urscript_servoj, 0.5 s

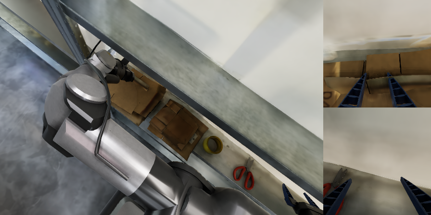R joints 19 -23 -34 -142 123 -72 70, 337 -327 124, 77 19 -60, 26 -97 2, 101. L joints 11 99 -28 -71 -14 -28 -19, 329 639 60, 60 2 -80, 3 -100 0, 41. Camera 8 333 735, 38 8 -92, 59 -79 18
servoj([0.3270, -0.3945, -0.5883, -2.4729, 2.1545, -1.2480, 1.2228]) # right
rq_move(0) # right
servoj([0.1983, 1.7267, -0.4815, -1.2462, -0.2494, -0.4811, -0.3327]) # left
rq_move(151) # left

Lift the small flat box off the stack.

servoj([1.0438, 1.7365, 0.2128, -1.4362, 0.2064, -0.4348, 0.1059]) # left
rq_move(150) # left
